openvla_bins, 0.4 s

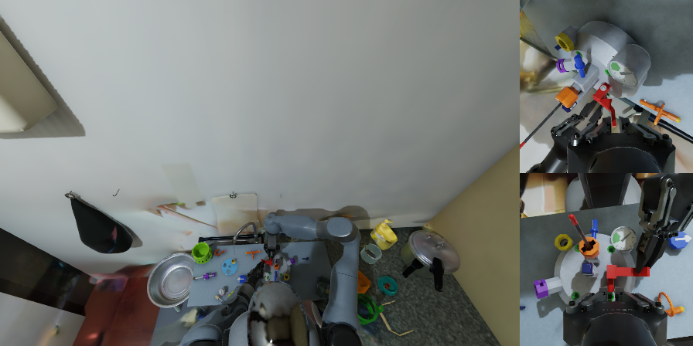R 67 506 1178, 0 84 55, -99 -6 8, 12. L 14 512 1138, 38 -31 87, -80 36 47, 14. Camera 1313, -1 -70 -72

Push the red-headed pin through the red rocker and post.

128 128 128 128 128 128 0 128 128 129 128 128 128 36
